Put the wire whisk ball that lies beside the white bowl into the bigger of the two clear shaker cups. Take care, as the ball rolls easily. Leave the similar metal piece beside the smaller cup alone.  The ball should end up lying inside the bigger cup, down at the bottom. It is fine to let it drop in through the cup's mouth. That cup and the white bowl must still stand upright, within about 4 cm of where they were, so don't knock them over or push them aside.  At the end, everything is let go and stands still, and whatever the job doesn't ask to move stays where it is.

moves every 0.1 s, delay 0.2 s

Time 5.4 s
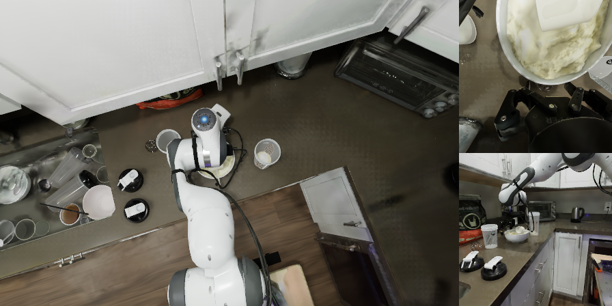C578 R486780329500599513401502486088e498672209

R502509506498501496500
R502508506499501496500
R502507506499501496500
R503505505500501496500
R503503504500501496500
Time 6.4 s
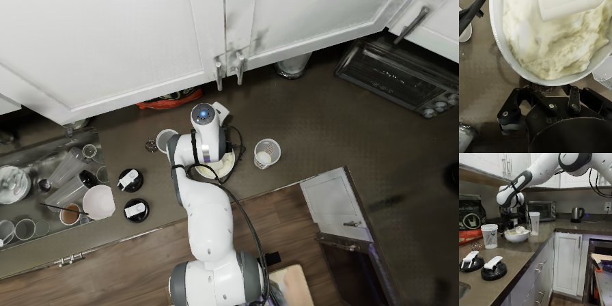C578 R486783330501600509401502486064e497676212

R501501502501501498460
R500500501501501499460
R500500501501500499460
R501500501500500500460
hold
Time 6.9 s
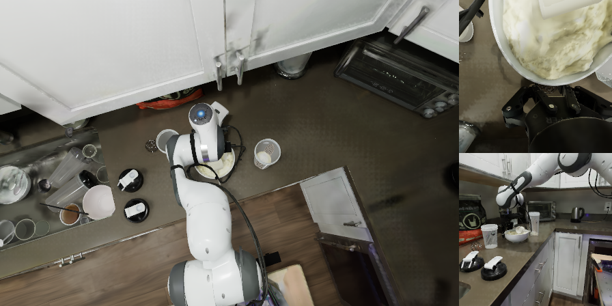C578 R487783330504599510401505487051e497677212

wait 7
R499493505503500501490
R498486511507500502490
R498472515513500504490
R498460516517499506490
R502442503519499507490
R504430488519499508490
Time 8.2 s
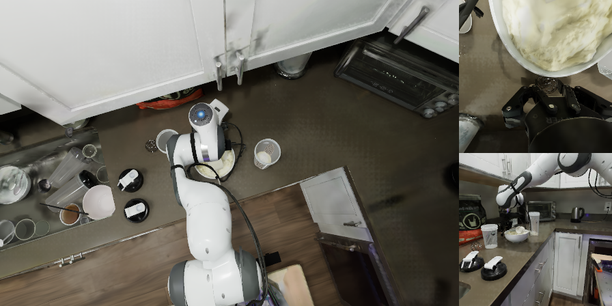C578 R487779337503598520401505488051e497674210

R511425469514498507490
R515424455508498505490
R522429446503498504490
R527434442501498503490
R533443440500498502490
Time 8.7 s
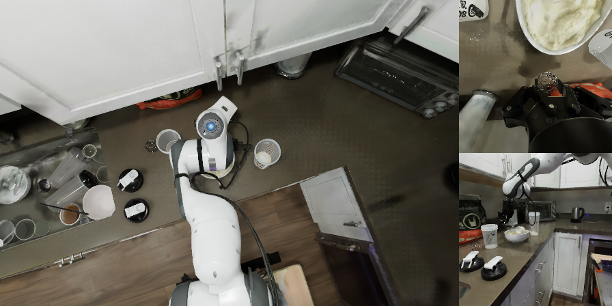C578 R492753337498593538401502489051e501660199

R538449438499498502490
R544457439498498502490
R549462441498498502490
R555471444498498502490
R559478447499498502490
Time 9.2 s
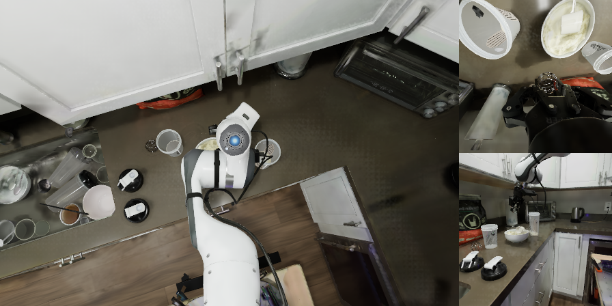C578 R509733323497592539401502489051e507647183

R556489453
R552498458
R540506464499498502490
R530511469499498502490
R516511475499498502490
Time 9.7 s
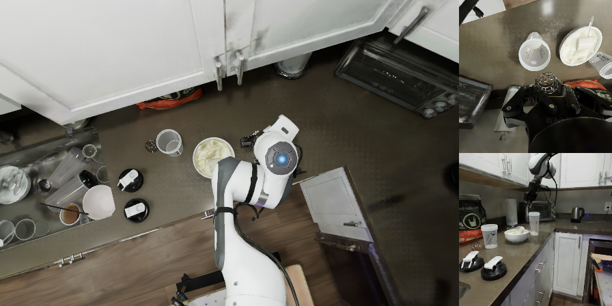C578 R533727312498592538401502489051e511642173

R507509480
R500505484
R496502487
R495500488
R495500488
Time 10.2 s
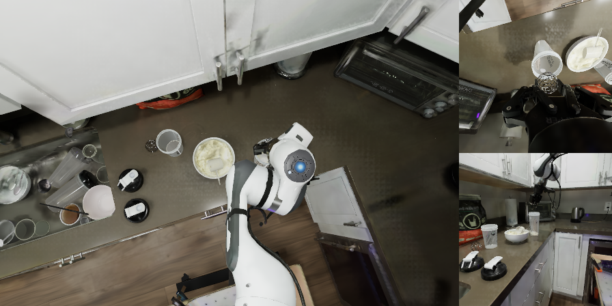C578 R539731308497593537401501488051e513642172

R495500488
R495500488
R496499490
R498499493
R500499496
hold
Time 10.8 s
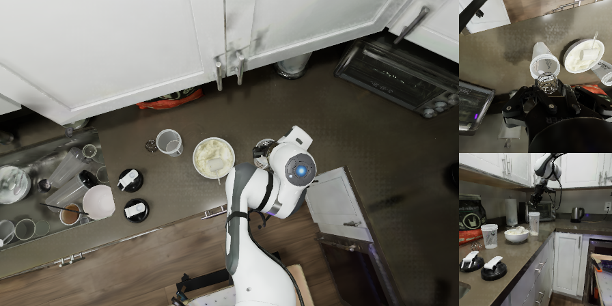C578 R538731305495593537401500487051e513641170

hold
R501501503
R501501503
R501501503
R500501503
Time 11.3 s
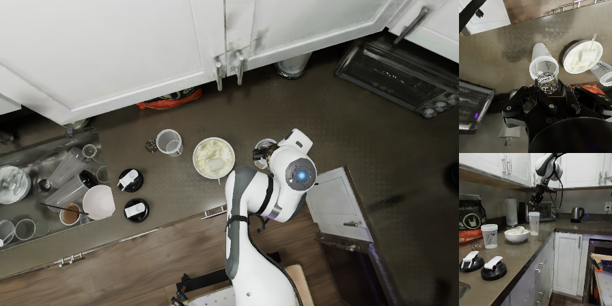C578 R538731305495593537401500487050e512641169

R500501503
R500501503
R500501503
R500501503
R500500503
R500500503
R500499503
R500499503
R500499502
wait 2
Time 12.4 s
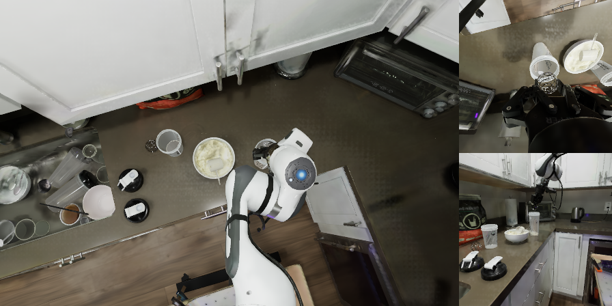C578 R538731305495593538401500487051e512641170

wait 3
R500509501
R500519503
R500521503
R500520502
R500513501
R500506499
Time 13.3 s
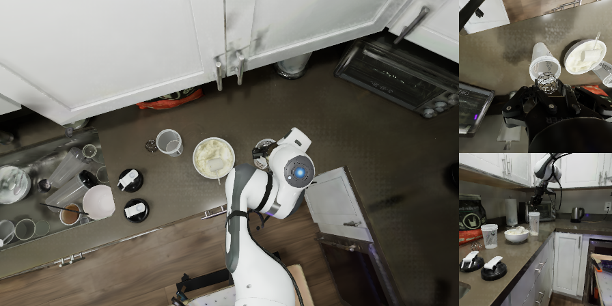C578 R538735306495593537401500488050e513642172

R500501498501499500538
R500499498501499500538
R500499498501499500538
R500499497501499500530
R500500497501499499520
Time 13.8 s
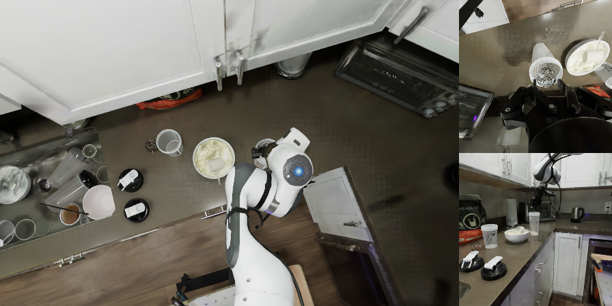C578 R538737307495593537401500488068e513642173

R500500497501500499510
R499501496
R499501496
R499500496
R499499496
